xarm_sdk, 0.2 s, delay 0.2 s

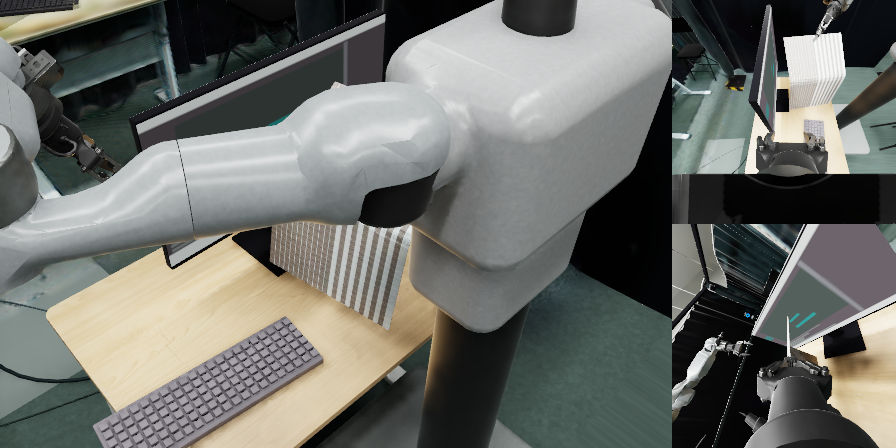R 362 -197 376, 53 78 -34, 16 -48 -86, 2. L 489 286 418, 2 -52 -85, -100 0 -2, 72. Camera -330 579 1044, 55 -50 -67, -68 -74 -1
right.set_servo_cartesian([361.6, -196.9, 376.0, -111.4, -22.3, -26.0])
right.set_gripper_position(22)
left.set_servo_cartesian([488.7, 286.1, 418.5, -178.7, -31.3, -90.4])
left.set_gripper_position(681)

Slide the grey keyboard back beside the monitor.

right.set_servo_cartesian([369.9, -205.8, 371.5, -107.8, -17.7, -32.7])
right.set_gripper_position(0)
left.set_servo_cartesian([471.5, 318.8, 380.2, -179.0, -28.2, -90.9])
left.set_gripper_position(687)
